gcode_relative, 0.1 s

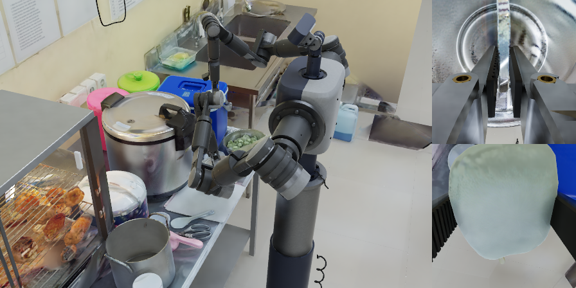R 479 -349 349, 3 -15 -99, 44 -89 15, 65. L 357 -59 198, -15 -15 -98, 73 -68 -1, 9. Camera -258 1454 1426, 31 -76 -56, -93 -38 0

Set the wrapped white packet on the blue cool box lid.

T1 G91 G1 X19.9 Y-16.1 Z0.2 A-0.1 B-0.4 C0.1 S25.3
T2 G91 G1 X-4.5 Y-10.7 Z-25.5 A-0.1 B0.2 C-0.1 S0.0
